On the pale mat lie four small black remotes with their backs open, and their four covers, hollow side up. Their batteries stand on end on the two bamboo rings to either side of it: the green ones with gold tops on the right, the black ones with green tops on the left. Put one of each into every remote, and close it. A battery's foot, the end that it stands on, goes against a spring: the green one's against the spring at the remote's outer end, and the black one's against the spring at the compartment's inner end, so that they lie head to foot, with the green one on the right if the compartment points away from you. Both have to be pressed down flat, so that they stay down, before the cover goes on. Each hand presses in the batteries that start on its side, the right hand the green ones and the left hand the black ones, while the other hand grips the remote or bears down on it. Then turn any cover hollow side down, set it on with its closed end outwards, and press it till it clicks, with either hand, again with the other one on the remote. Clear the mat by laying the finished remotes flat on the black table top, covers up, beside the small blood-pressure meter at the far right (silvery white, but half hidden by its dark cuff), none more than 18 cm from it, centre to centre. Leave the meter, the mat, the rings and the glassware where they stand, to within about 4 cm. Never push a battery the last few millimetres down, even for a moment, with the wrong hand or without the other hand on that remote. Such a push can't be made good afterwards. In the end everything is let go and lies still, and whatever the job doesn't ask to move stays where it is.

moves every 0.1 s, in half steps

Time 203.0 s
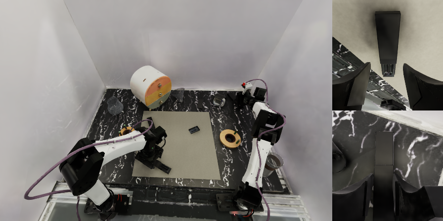C552 R621701430473547584595500530034 L479696315492600505550500586056

hold
hold
R502482498500500500517
R502466498500500500517
R502468498500500500516 L500504500
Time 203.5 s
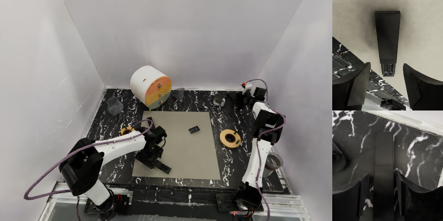C552 R621701430473547584595501530049 L479696315492600505550500586056

R500468498 L500510500
R502468500 L500522502
R502466500 L501530504
R502466500 L503534505
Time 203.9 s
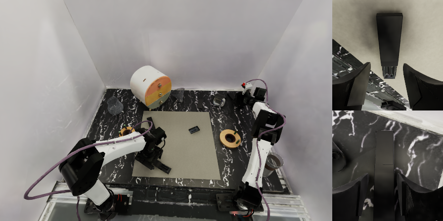C552 R621701430473547584595501530050 L479698314492600505551499586056

R502466500 L505536507
R504466503 L505536507
R503464505 L503534505
R503464505 L501530504
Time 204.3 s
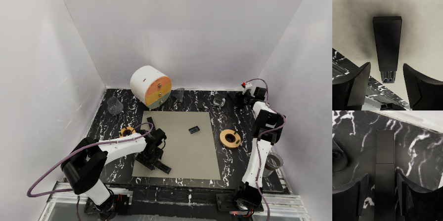C552 R621701430473548583595502530050 L479701315493600506550498586056

R503470505 L500524502
R504476503 L500520502
R502486502 L500518502
R502496500 L498516502
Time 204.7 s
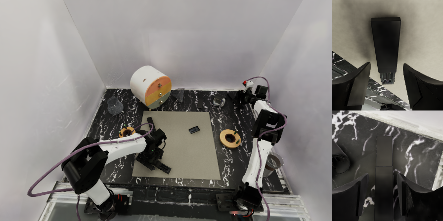C552 R621697430473547584595500530050 L480701315493600507550498586056

L498516500
R500506500 L498514500
R500506500 L500508502
R498506500
